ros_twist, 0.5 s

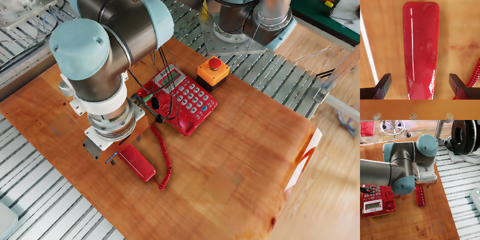R 616 47 53, 0 0 -100, -100 7 0, 82. Camera 731 300 653, -40 -28 -87, -62 78 3

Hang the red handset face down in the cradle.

twist: {linear: {x: -0.001, y: 0.000, z: -0.009}, angular: {x: 0.00, y: 0.00, z: 0.00}}
gripper: {position: 0.081}
